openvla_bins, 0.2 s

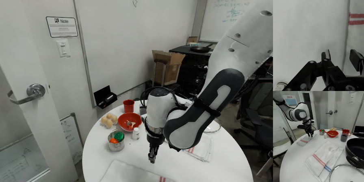R 78 303 608, 0 89 46, -35 43 -83, 42. Camera 627, 1 -89 -46

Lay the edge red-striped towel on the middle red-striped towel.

117 139 122 128 125 128 119
